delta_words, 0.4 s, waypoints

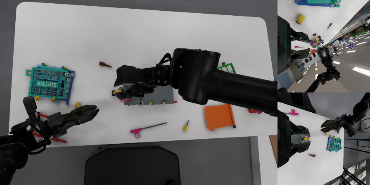R 49 732 130, -53 85 -4, -8 0 100, 24. L -27 757 55, 92 8 39, 26 -86 -43, 26. Camera 843, 17 97 16, 98 -18 0

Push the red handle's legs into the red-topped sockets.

R right 0 tipaway 0 open 1 L left 54 up 4 near 5 tipaway 13 cw 17 tipleft 14 open 1
